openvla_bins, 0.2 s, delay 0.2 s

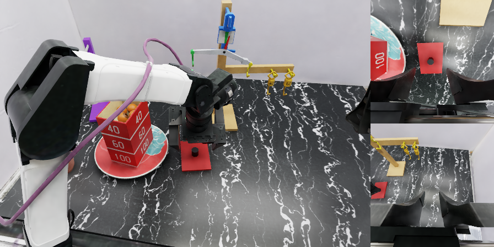R 381 -19 509, 3 -37 93, 100 0 -3, 42. L 30 57 653, 0 32 95, 100 -3 2, 89. Camera 552, -2 -73 -68

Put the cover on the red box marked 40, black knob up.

128 128 128 128 128 128 120 128 128 127 128 128 128 255
